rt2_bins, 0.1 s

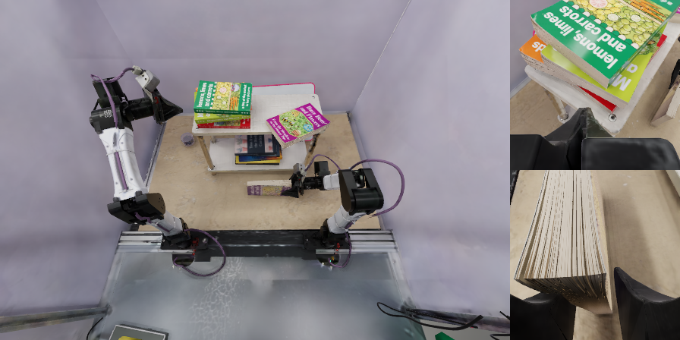R 225 -131 57, 3 98 -20, 98 -6 -16, 34. L 357 260 436, 58 -78 -23, -80 -60 1, 0. Camera -176 -3 952, 49 1 -87, 0 -100 -1

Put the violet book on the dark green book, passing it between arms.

0 128 128 128 128 128 127 183 128 128 128 128 128 128 255
